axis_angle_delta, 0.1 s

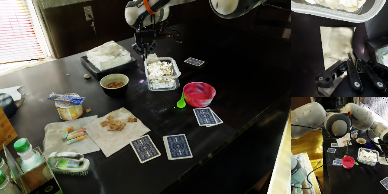R 771 -255 30, 7 -8 -99, 66 75 -1, 9. Camera 199 496 479, 49 -64 -59, -81 -59 -4

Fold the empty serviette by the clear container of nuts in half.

position: 0.1 0.2 -0.2; rotation: 0.33 0.23 -0.92 1.6; gripper: 0.0
